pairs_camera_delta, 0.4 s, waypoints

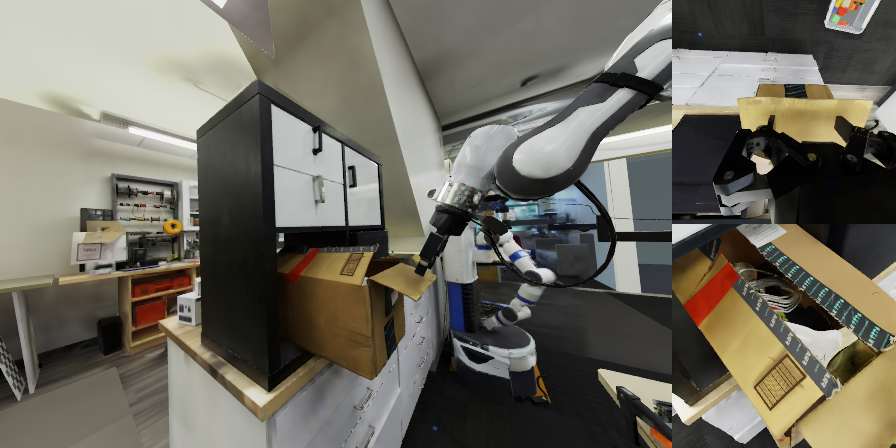R 216 118 492, -33 91 23, -58 -1 -82, 88. Camera 373, -5 -100 4

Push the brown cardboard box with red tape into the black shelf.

position x=-2 y=+25 z=+5 rotation rx=+1.9 ry=+0.0 rz=+2.7
